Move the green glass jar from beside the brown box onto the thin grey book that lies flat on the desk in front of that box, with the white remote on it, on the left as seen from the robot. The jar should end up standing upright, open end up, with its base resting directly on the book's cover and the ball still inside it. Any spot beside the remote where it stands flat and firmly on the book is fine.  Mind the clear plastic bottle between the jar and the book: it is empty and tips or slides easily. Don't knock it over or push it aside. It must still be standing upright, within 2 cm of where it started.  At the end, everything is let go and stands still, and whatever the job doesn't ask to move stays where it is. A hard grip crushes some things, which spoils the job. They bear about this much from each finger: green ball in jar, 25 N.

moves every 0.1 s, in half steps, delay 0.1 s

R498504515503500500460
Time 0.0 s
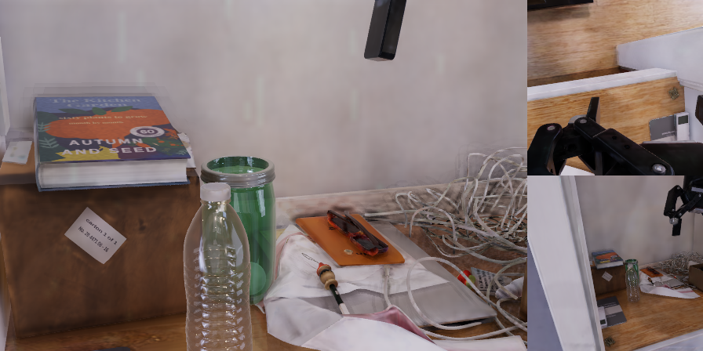C518 R522515324481596478404477486088e591423236

R496506531504500499460
R492514562508498500460
R490518589513496499470
R487524627520494498480
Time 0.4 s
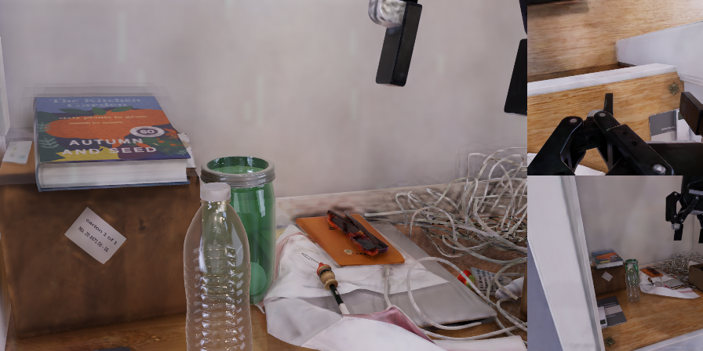C518 R520517329480596481404477485055e590424239

R485530654524492499490
R481534676531490498500
R479538689534488498500
R478540696538488497500
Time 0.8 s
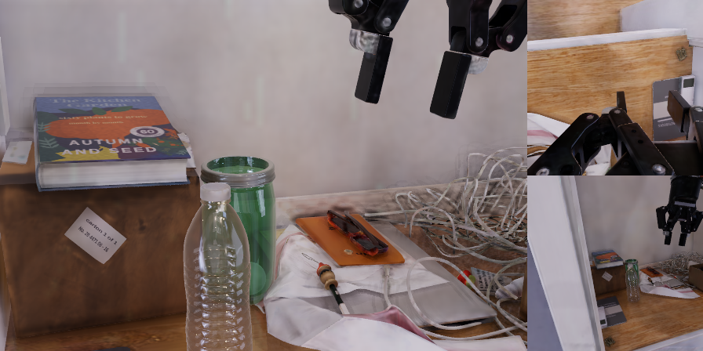C518 R518521347480598493404479481045e586425249

R475540699538486497500
R476540700541486497500
R475538701543486496500
R475540701544486497500
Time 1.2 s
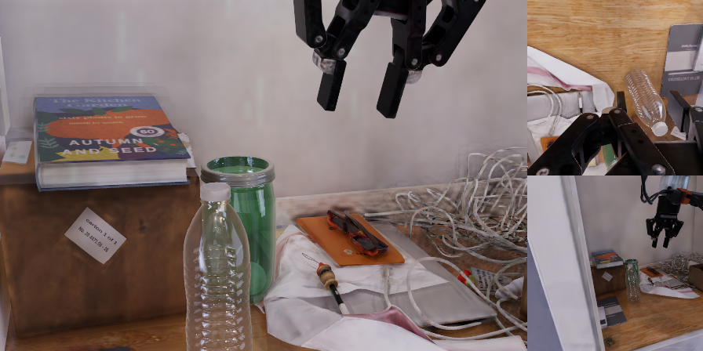C518 R514527377481597515405486472045e579430265

R472540701544488497500
R469544698541488497500
R468546697538488497500
R467546684534488496500
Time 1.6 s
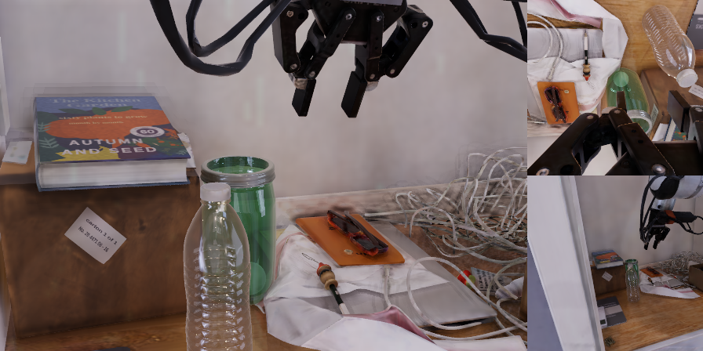C518 R511533400480592532406492466045e574437279

R466546674531490495500
R466542654527490497500
R467538640521492496500
R468532621516494496500
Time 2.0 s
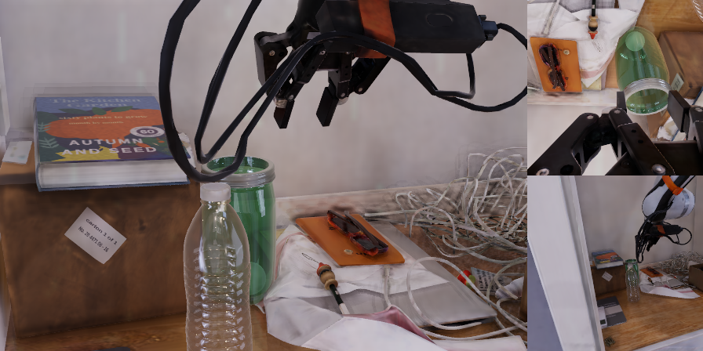C518 R507541424479587545408497462045e569451294

R471526607511496498500
R473520588507496496500
R479518574504496496500
R484514559503496494500
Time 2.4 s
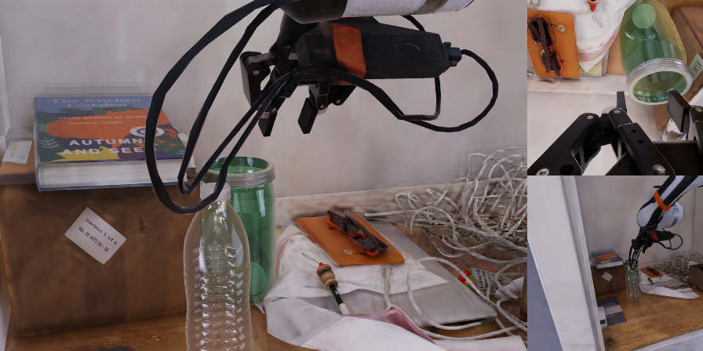C518 R504545435478585548408498461045e566461301

R487512548503496494500
R490508536502496496500
R492506529500496494500
R495502521500496494500
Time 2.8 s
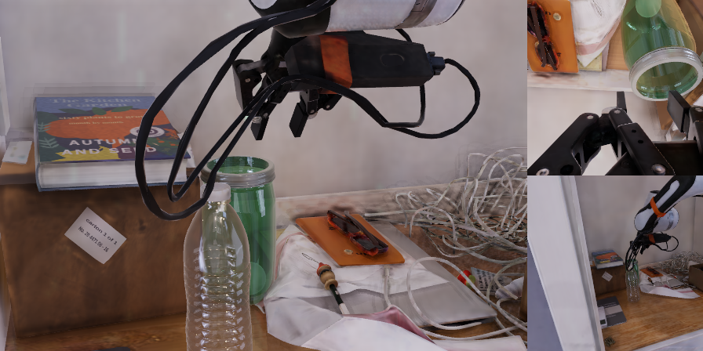C518 R502548440477585548408498461045e564468305

R498498515500496494500
R500498511500496494500
R500498508500496494500
R501498507500498494500
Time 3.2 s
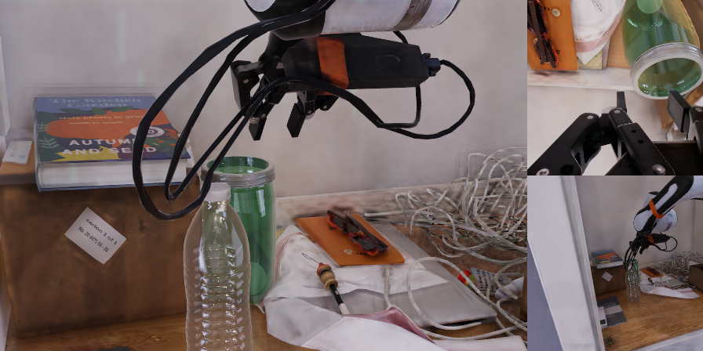C518 R501548442477584549408498461045e564470306

R501498504500498494500
R501498504
R501500504
hold
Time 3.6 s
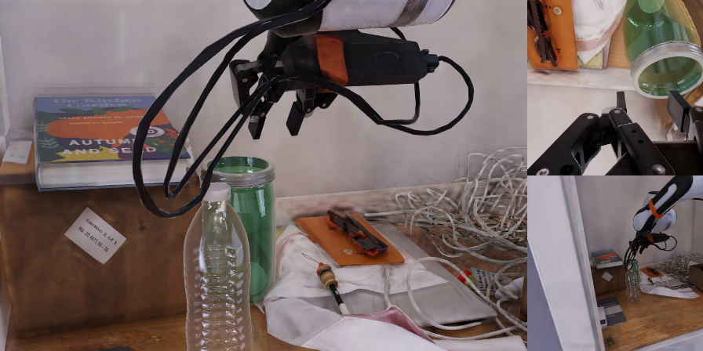C518 R501548442478585548408499460045e563471306

hold
hold
hold
hold
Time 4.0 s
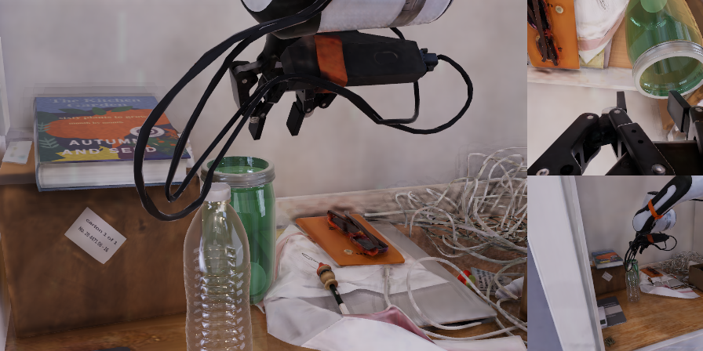C518 R501548443479585549408500460045e563472306

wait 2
R497516508
R492534518
R489552527
R486558529
R486554529
R488544528
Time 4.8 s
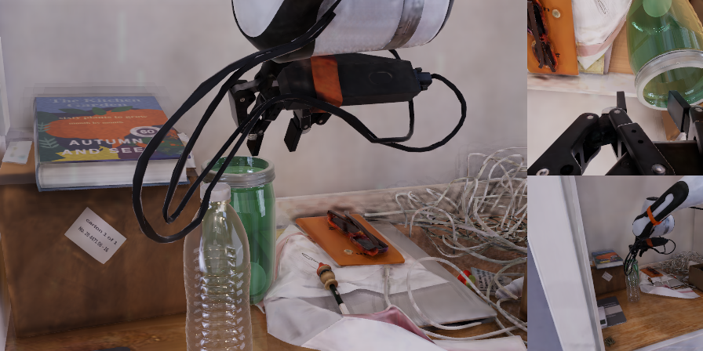C518 R500555445479585548408500460045e562478308

R491528522
R494520520
R495514515
R497514514
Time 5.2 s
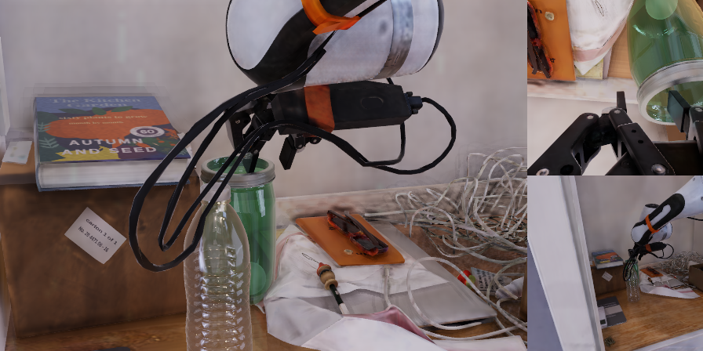C518 R499560447479585548408500460045e561485310

R495516513
R495518513
R497518511
R498512510
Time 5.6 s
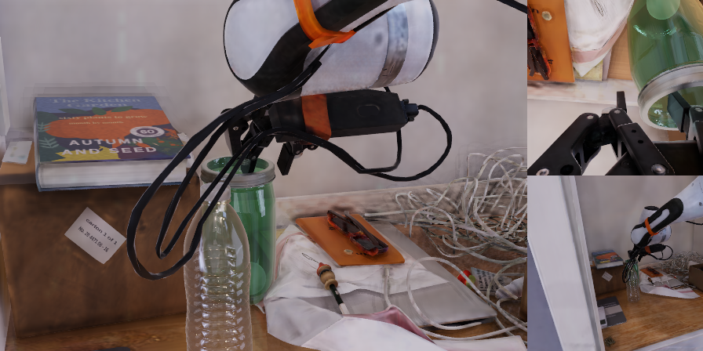C518 R498562448479585548408500460045e560488311

R500506508
R501502507500500500460
R501498504500500500460
R501498504500500500460
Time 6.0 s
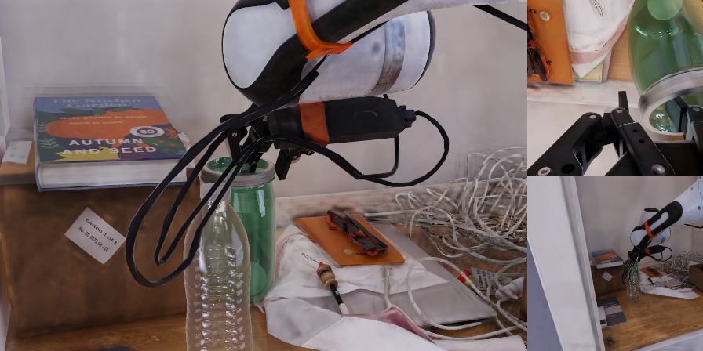C518 R498564449479585548408501460031e560491311

R501500504500500500470
R503502503499500501480
R499502501500500503487
R500502500500500503487
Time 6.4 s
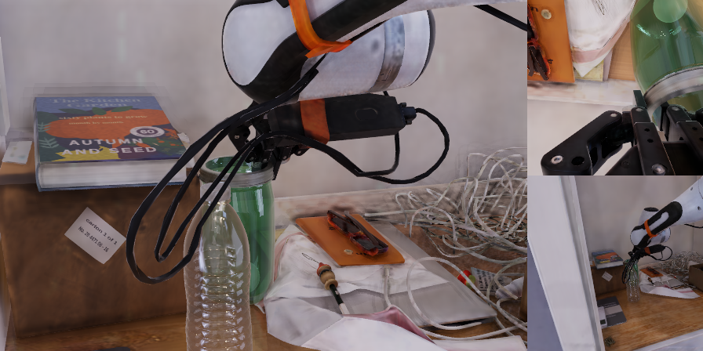C518 R498563449480585548408501460014e560491311

R500502500500500503487
hold
hold
hold
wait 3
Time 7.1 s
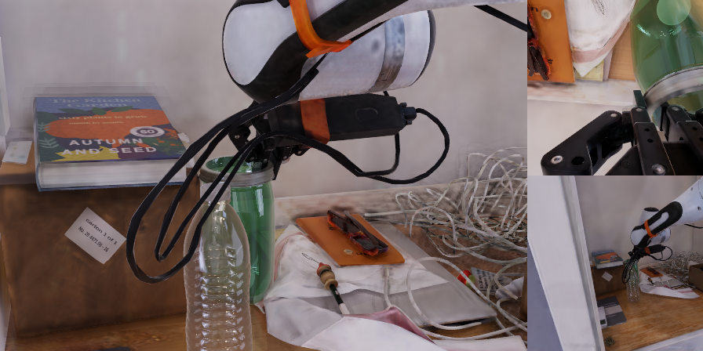C518 R498563449479585548408501460014e560492311

hold
hold
hold
hold
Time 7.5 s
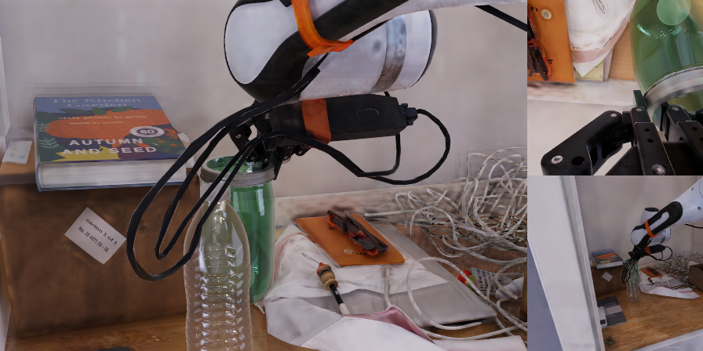C518 R499563449479585548408500460014e561492311

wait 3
R497488497
R497474497
R497446497
R497418497
R506376492
R515340484
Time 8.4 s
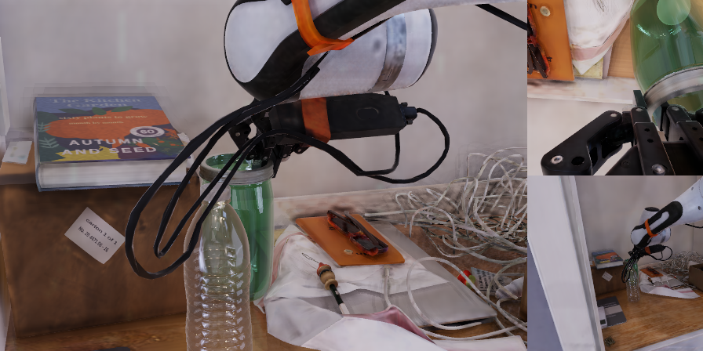C518 R498560450478584549408500460014e561489311

R547344454
R551380447494500497490
R581406416493500496490
R603436393494498497490
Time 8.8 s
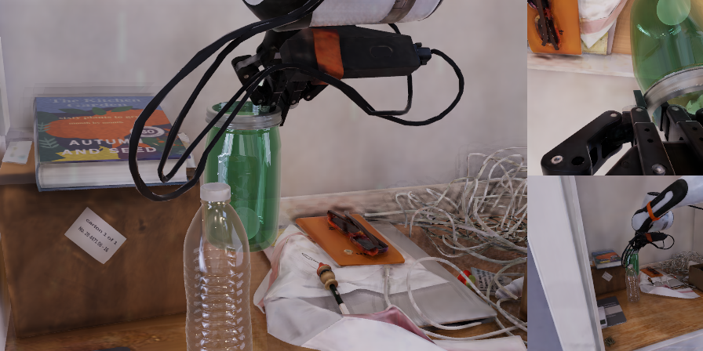C518 R503544448478584550408500460014e564476308

R622454373
R633464349494498497490
R636480326490496495490
R617496297489494494490
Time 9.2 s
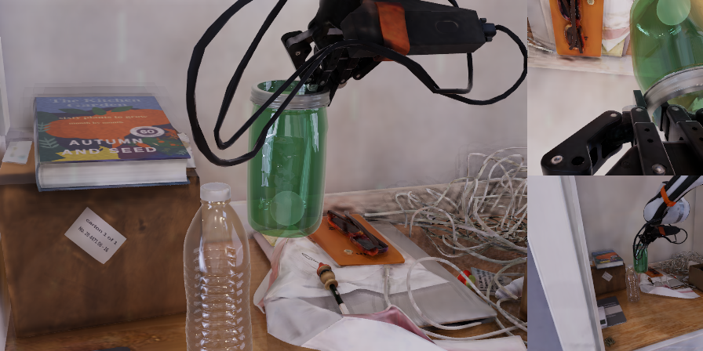C518 R516538441477582552409500459014e571459301

R598504283490492495490
R564496276493492496490
R540478279497492497490
R509462289500492497490
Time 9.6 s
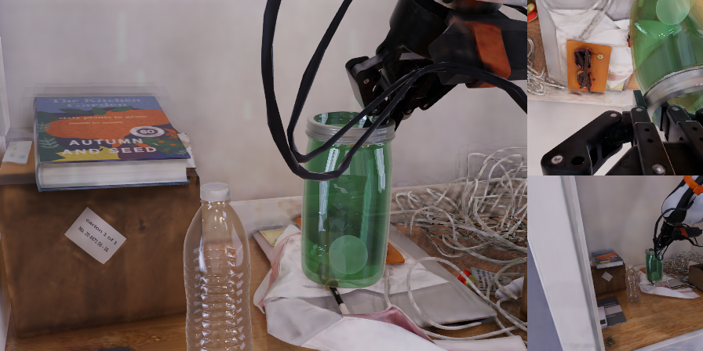C518 R528543417476585547410499456014e579443288

R487454299501492499490
R460452316501492499490
R438454331503494500490
R410458357503496500490
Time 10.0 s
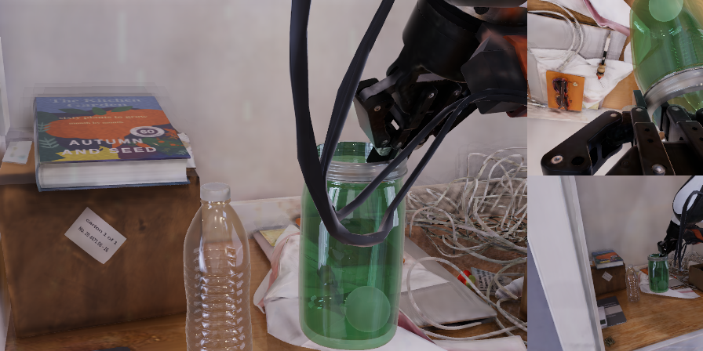C518 R522543387474586544414499450014e580432272

R390460379504496502490
R374472412504498502490
R366482442504498502490
R369496477
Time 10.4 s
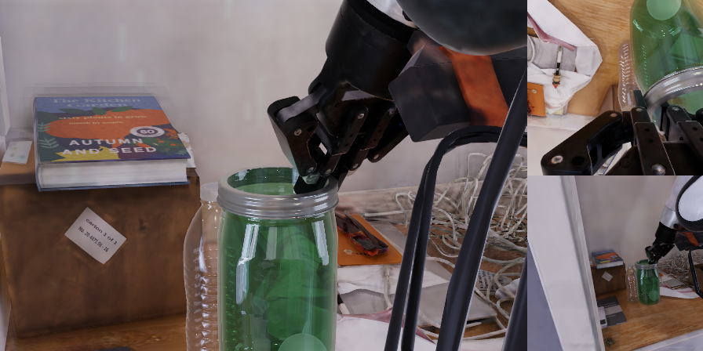C518 R505543371472586542416499446014e578430265

R370510507504500502490
R381520537
R391528556
R409526563506504500490
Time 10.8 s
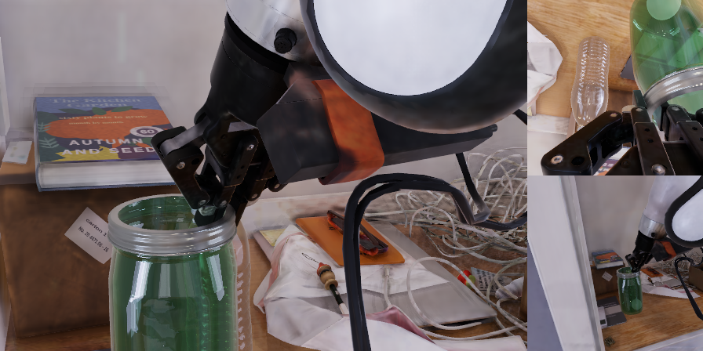C518 R486549366470586541418499443014e570434270

R423522564506504500490
R438512560506504500490
R447502555506504500490
R459494550508504500490
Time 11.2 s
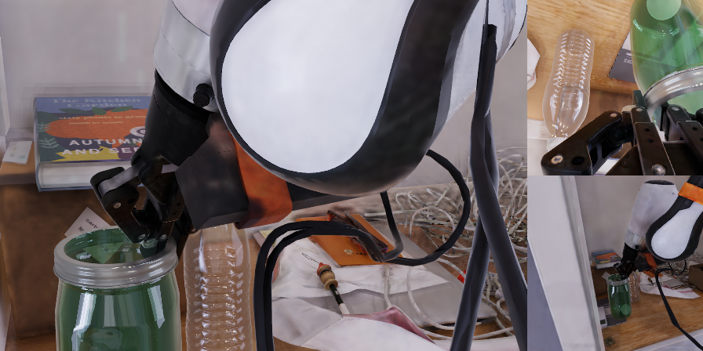C518 R477555371470586540418498443014e563440277

R466488543507506499490
R473482536507506499490
R476478530506506500490
R484474526506506500490
